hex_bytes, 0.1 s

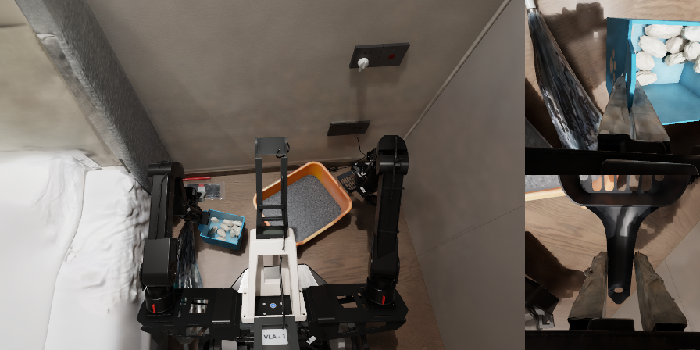R 414 1131 485, 1 100 -6, 91 2 41, 23. L -256 1262 429, 24 96 16, 95 -20 -22, 3. Camera 1447, 0 89 45, 100 0 0

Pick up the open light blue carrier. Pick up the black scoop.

82189A854801829795FFF7DA7D38908037FB80AFFF
